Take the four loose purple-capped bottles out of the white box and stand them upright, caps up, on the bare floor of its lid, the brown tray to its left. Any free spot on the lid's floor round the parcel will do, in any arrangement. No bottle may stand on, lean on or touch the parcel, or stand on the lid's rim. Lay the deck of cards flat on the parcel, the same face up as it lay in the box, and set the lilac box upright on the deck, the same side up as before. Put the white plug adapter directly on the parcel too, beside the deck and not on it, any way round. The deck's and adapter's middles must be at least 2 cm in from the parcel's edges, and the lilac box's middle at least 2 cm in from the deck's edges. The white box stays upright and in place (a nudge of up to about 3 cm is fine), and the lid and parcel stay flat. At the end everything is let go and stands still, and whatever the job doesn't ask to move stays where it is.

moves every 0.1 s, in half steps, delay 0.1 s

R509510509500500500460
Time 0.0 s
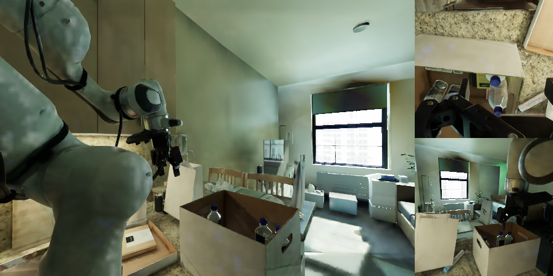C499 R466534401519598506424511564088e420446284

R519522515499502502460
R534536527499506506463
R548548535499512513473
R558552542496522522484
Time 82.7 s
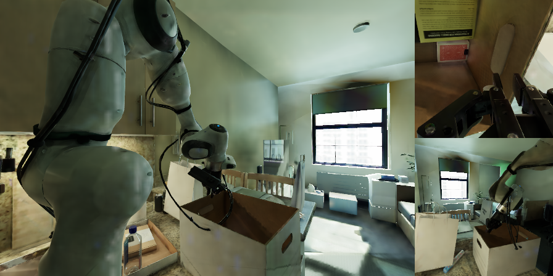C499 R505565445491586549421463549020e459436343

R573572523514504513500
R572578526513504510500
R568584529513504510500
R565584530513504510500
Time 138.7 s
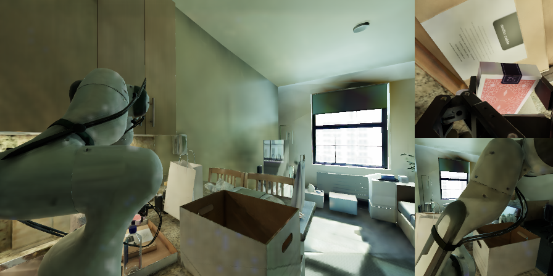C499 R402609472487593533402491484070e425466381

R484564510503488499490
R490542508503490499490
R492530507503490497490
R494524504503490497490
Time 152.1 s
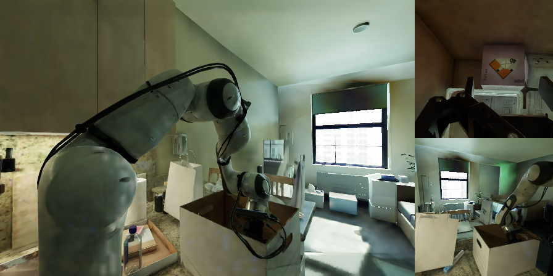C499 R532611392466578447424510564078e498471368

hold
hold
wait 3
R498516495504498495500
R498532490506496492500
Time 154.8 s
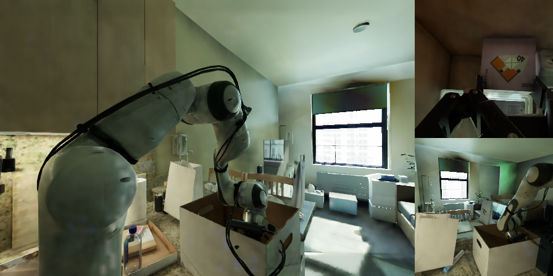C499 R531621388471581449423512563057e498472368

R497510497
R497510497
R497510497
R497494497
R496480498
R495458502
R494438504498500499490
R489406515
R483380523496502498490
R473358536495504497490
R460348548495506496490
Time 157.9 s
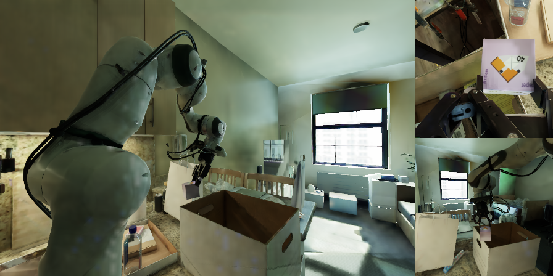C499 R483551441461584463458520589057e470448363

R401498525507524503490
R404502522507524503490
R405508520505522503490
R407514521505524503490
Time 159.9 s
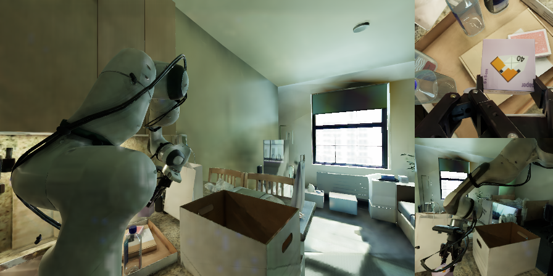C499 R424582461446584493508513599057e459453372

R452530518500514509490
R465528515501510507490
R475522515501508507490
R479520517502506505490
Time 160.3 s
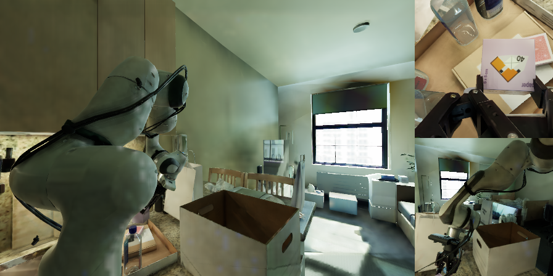C499 R418590463444583496513513598057e459457377

R479516517504504506490
R480512519504504506490
R480508519504504506490
R481504518504502506490
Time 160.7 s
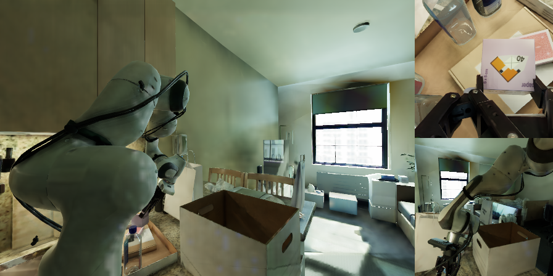C499 R416595463444583497515514598057e459460379

R481502518503502508490
R481502518503502508490
R483500518506502507490
R485496517506502507490
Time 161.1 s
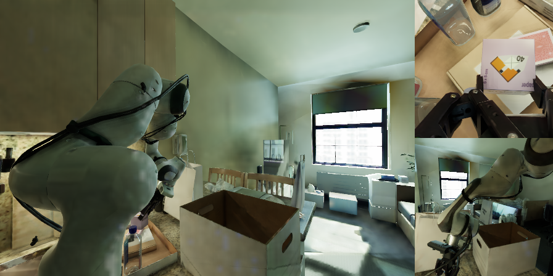C499 R416598463444583497516514598057e459461380

R485490517506500507490
R486486516506500507490
R488484516506500507490
R489484515506498507490
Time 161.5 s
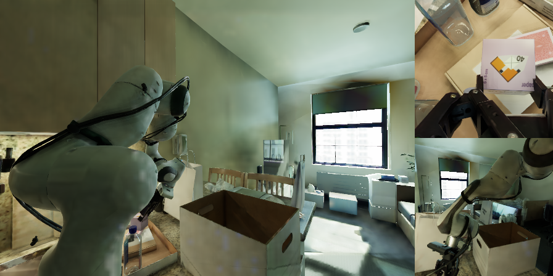C499 R415599463443582498517515597057e459462381

R489484515506498507490
R491486511505498504490
R493490506
R497494501
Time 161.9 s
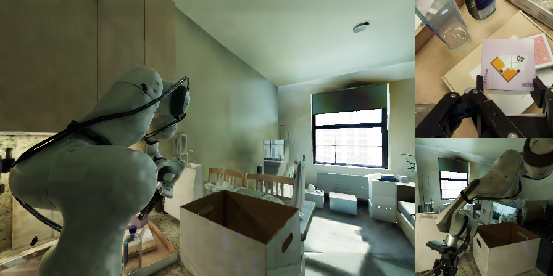C499 R414598465442581499516512598057e459462381

hold
hold
hold
hold
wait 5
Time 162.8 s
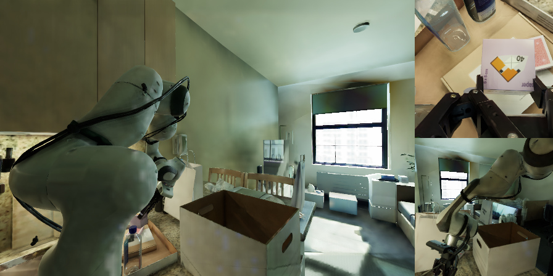C499 R414597465441581500516512598057e459462381

hold
R491500511
R480500524
R466506540
R455516554498498499490
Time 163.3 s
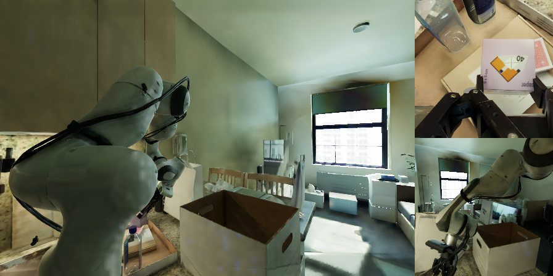C499 R413596466441581500515512598057e459463382

R452538557
R455556554
R466564546495500496490
R478560538495500496490
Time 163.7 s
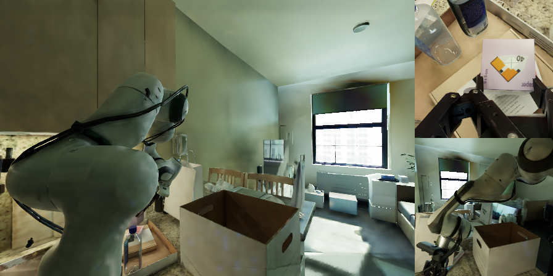C499 R406598473439580499514511598057e457468386

R490556531496502494490
R498550523496502494490
R501544518496502494490
R500540513497502492490
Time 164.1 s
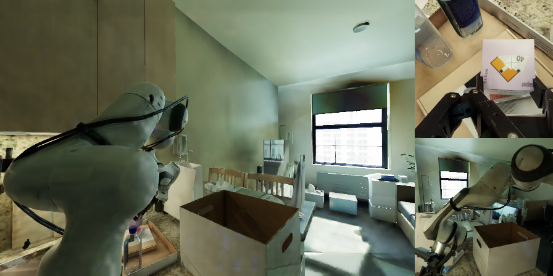C499 R403604476439579498513512598057e456474390

R499538511497502492490
R500532509499502493490
R500532509499502493490
R502532510499502493490
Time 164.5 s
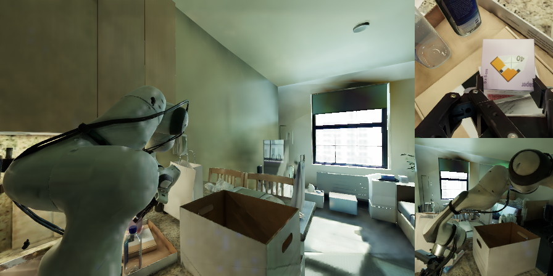C499 R403607476438579498513513598057e457477391

R502530510500502491490
R503528508500502491490
R503526508500502491490
R505524509500502491490
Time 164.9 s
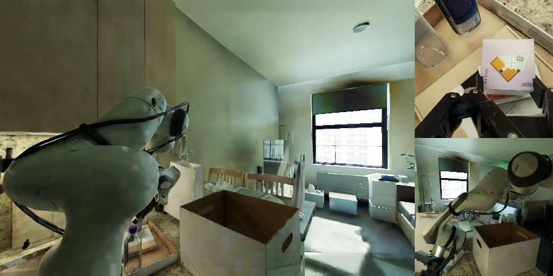C499 R403609476438579497513514598057e457478392

R505522509500502491490
R505522509500502491490
R505522509500502491490
R503520508500502491490
R501518507500502491490
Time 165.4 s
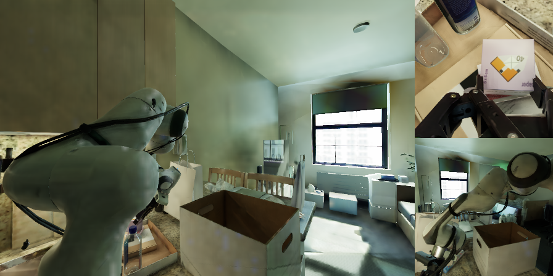C499 R403610477439579497513514598057e456478392

R500512504
R501510503
R504510502
R504508500
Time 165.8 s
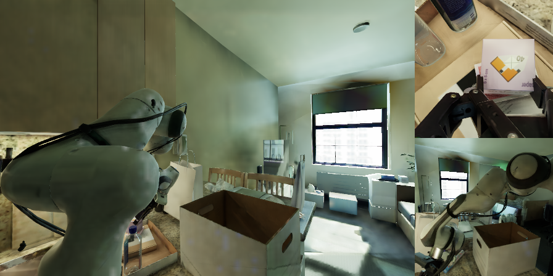C499 R403611478441581498514513598057e455479392

R505508498
R505508498
R505508498500500500521
R505508498500500500521
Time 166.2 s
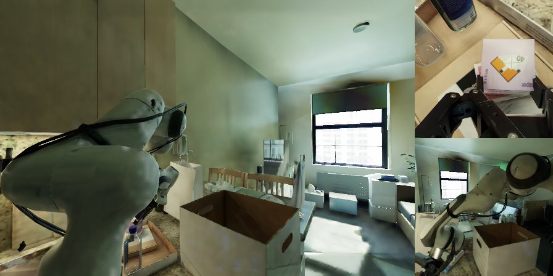C499 R403611478441581498514513598057e455479392

R505508498500500500521
R503504499500500500514
R498496499501500503505
R495488502
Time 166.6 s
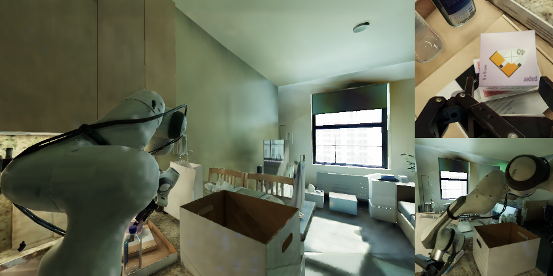C499 R404613477442581498515513598078e455480393

R496488500
R496488500
R496490498
R497490497
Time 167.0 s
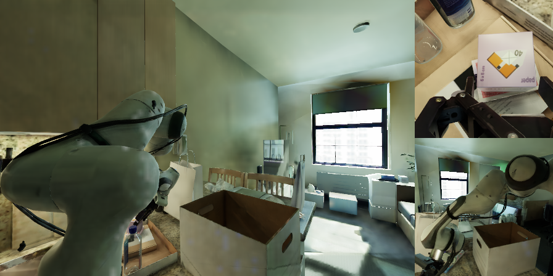C499 R404613478442581498515513598078e455480393

R500492496
R500492496
R503478495
R505464494
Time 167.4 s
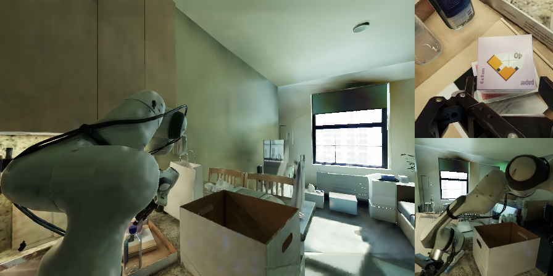C499 R403612478441581498515513598078e455480393

R511446485500496500500
R517432477
R534418460501492498500
R550410448502490496500
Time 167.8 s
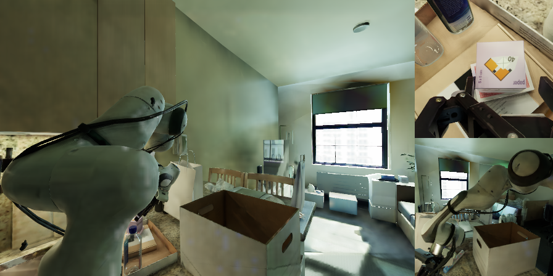C499 R405605479441581499514511598078e456475390

R570406433503486495486
R585404420503482493486
R596406412503480493489
R602412408504478491500
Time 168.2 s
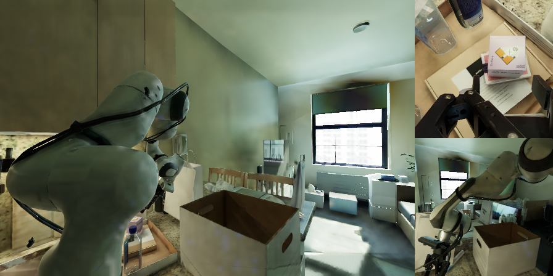C499 R414592474442582499509508599064e458464383

R604416409504478491500
R605420410502478490500
R606422412502476492500
R605422414502476492500
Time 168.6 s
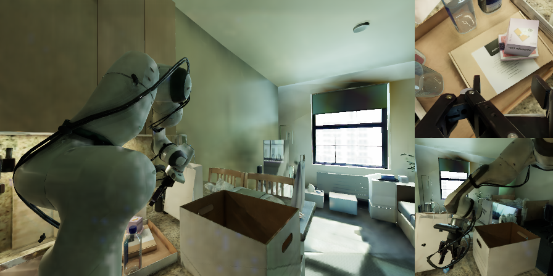C499 R429579464445583496500505600063e461453372

R598432422503478495500
R588442428503480495500
R578452437502482496500
R574458439502482496500
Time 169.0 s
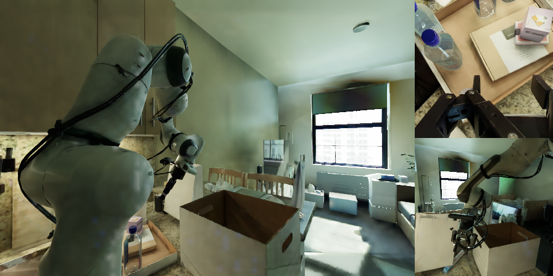C499 R444569455447584492490503599063e462446362

R575460442502480496500
R574462444502482496500
R579464444502482496500
R581468443502480496500
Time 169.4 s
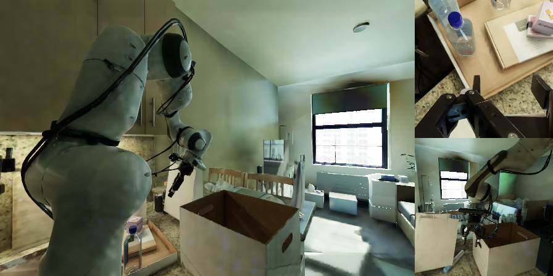C499 R455564448448585489482502598063e463443357

R579472444501480498500
R581478443501480498500
R583484444501480498500
R582488445501480498500
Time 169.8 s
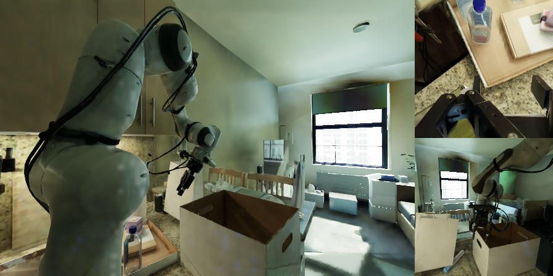C499 R467560441449585486474500597063e464442353

R582496445503480499500
R583504448503478499500
R581508449503480499500
R578520450500478500500
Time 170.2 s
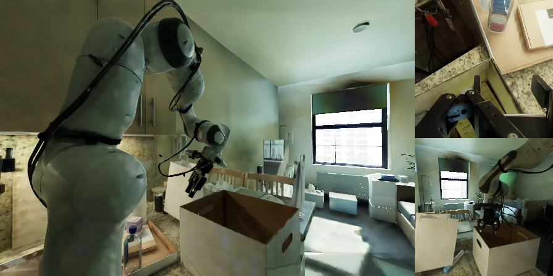C499 R479560433450585483466499594063e467441352

R578530450500478500500
R575538453497478501500
R571550456497480501500
R570558457497480501500
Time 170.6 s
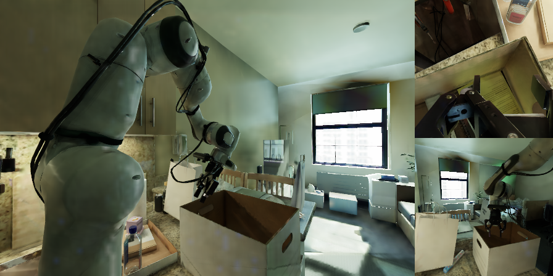C499 R490563425452585480457498590063e470442351

R570560462497480501500
R570568466497480501500
R571572471498480499500
R568574476498482499500
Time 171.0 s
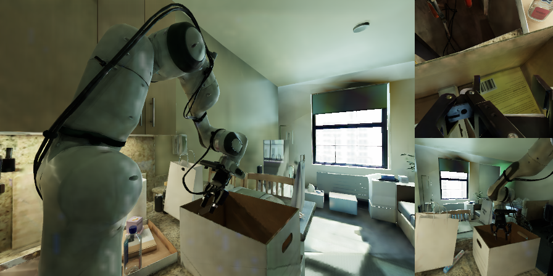C499 R498570418452584475450498587063e474444353

R567580478498482499500
R567582478498482499500
R566582480498482499500
R566584480498482499500
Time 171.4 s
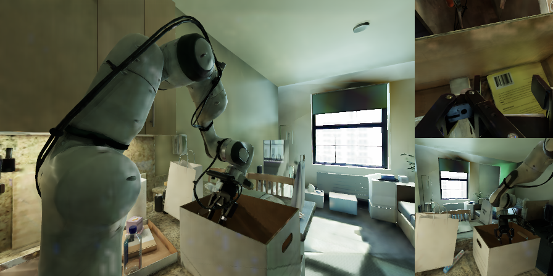C499 R506581412454583470443498582063e480449357

R565586477498482499500
R563586478498482499500
R559590477498482499500
R555590477498484499500
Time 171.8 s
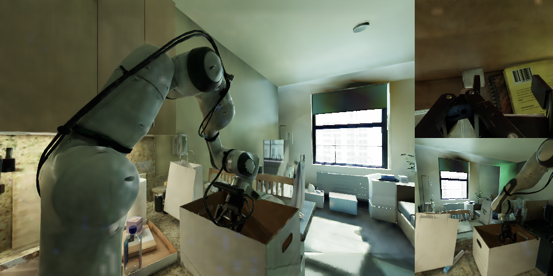C499 R513592406455583466437498578063e486455361

R550586477496484498500
R540568485498488499500
R529560489499490497500
R524552491499492497500
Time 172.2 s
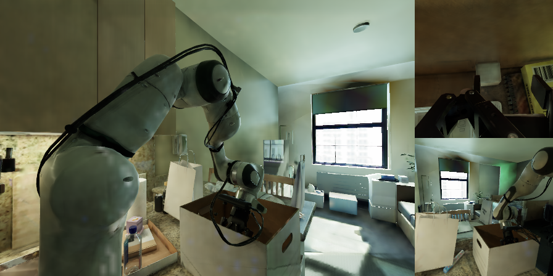C499 R517603402456581462433499574063e491461364

R519548491500492496500
R518544490500492496500
R518540490500494496500
R515534491500494496500
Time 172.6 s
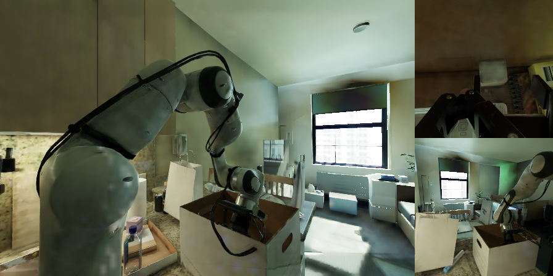C499 R517608400457581461432499573063e493464366

R515532491499494497500
R515530491499494497500
R516530490500494496500
R515530491502494496500
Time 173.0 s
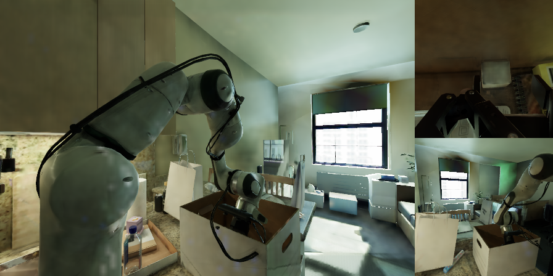C499 R517611399457581461432499573063e493465367

R516524494502494496500
R514518493500494496500
R515514496
R514512498
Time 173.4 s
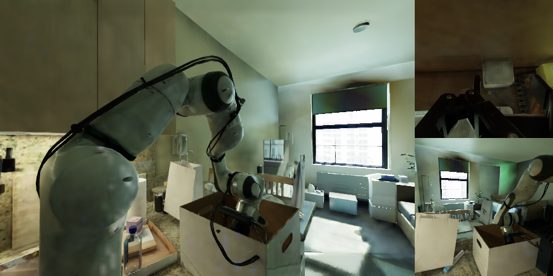C499 R517613398457581460431499572063e494466367

R514512498
R514512498
R510512498
R507508499
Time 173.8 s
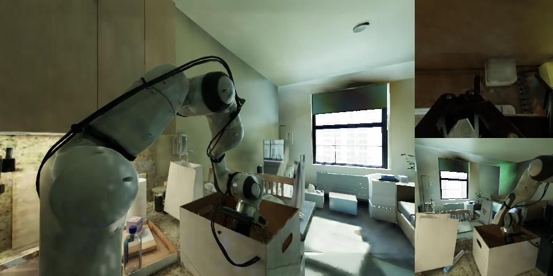C499 R518614398458582460430499572063e494467367

R504506500
hold
hold
hold
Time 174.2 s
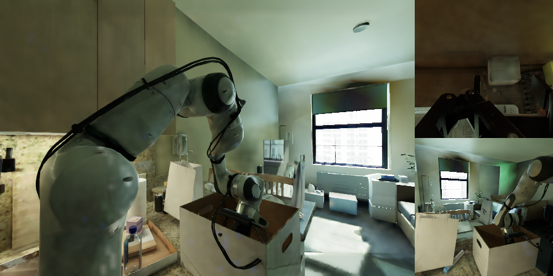C499 R519615398459582460430500571063e494467368

hold
hold
hold
hold
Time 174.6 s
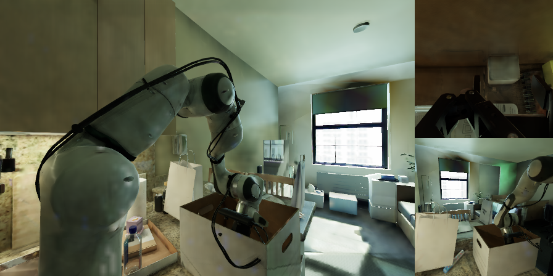C499 R519615398460582459429500571063e494467368

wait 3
R491514496
R483528490501498503500
R476550485
R473568483502496501500
R473562481
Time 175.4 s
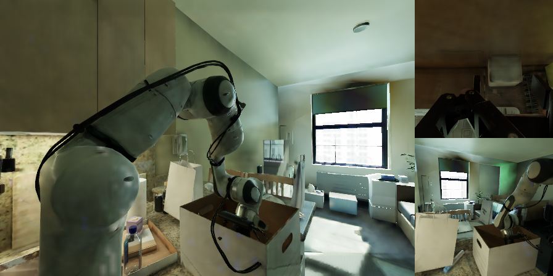C499 R518617397459582459429500570063e495469369

R476548485
R485526489
R492508494
R495498497
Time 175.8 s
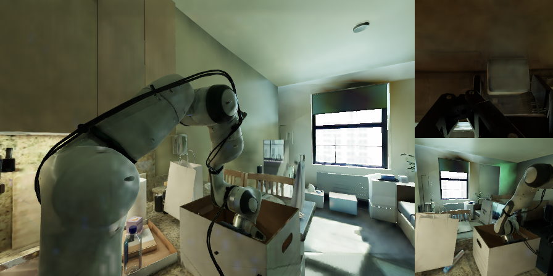C499 R515627395459581458428500570063e496473371

R496494498
R495494497
R495492497
R495492497500500500460
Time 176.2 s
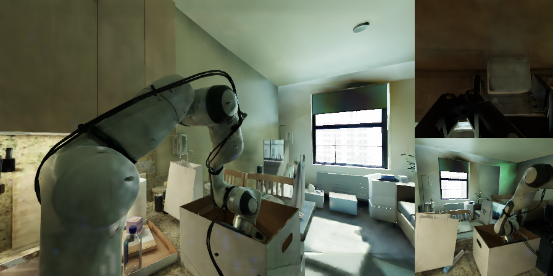C499 R515627395460582459428500569063e496473371

R496490498500500500460
R498492499500500500460
R498496499500500500460
R498498499500500500460
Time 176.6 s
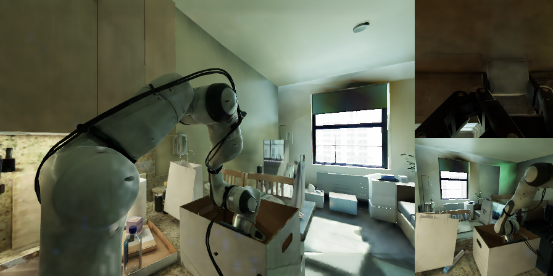C499 R515626395460582459428500569045e496472371

R500500500500502500460
R500502500500502500460
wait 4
R501486503
R502470505
R500446513
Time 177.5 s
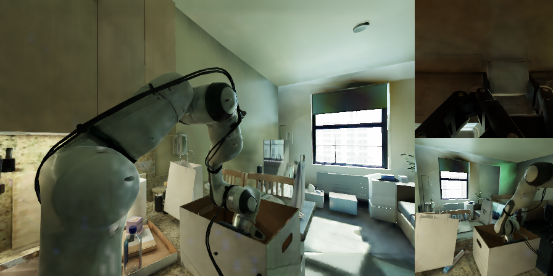C499 R515626394460582459428500569044e496472371

R498426519500504500490
R490402531499506502490
R482384538499510502490
R469370552501516503490
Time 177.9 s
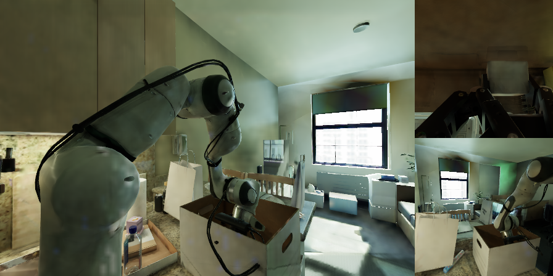C499 R516619397461583460428500569044e494468369

R461360561502518501490
R451356568502520501490
R445354572502522501490
R438356573500524500490
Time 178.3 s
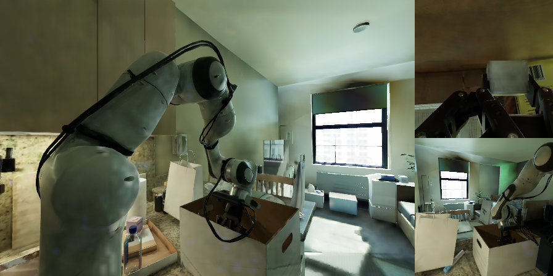C499 R512598408458584465434498575044e487457363

R435360574500524500490
R431362574500524500490
R427364577499524502490
R421366576499524502490
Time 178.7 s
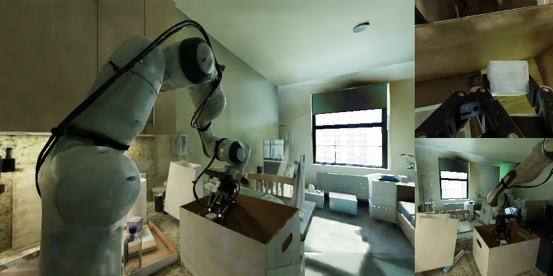C499 R503578418456585471443498582044e479449358

R416370578498526504490
R403384577498526504490
R395396575498526504490
R394428563498524504490
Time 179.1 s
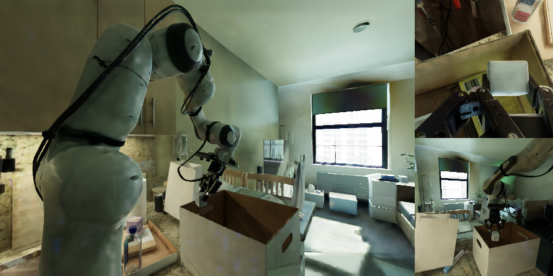C499 R491560429453585477453498588044e471443353

R395452555498522504490
R402472545497520505490
R406498541498520504490
R411516540498520504490
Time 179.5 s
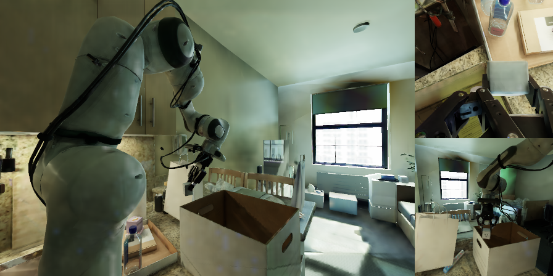C499 R476553437451585481462498592044e466441351

R411526540499520502490
R412536539499520502490
R414542540499518502490
R416548539499518502490
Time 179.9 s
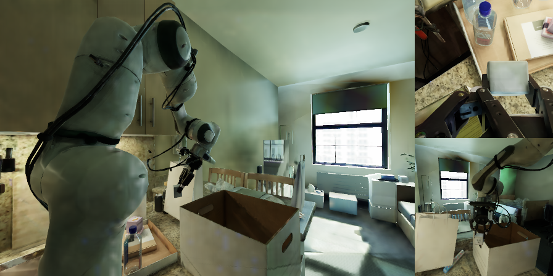C499 R464557441449585485470499595044e463441352

R418554539498518504490
R420560540500518504490
R422562541499518506490
R422564541499518506490
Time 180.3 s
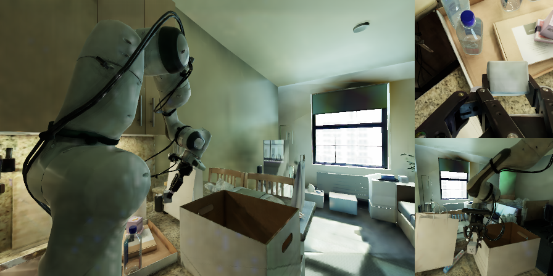C499 R452565444449585488477499597044e462442355

R422564541497518505490
R422566541497516505490
R422566541497516505490
R422568541499516506490
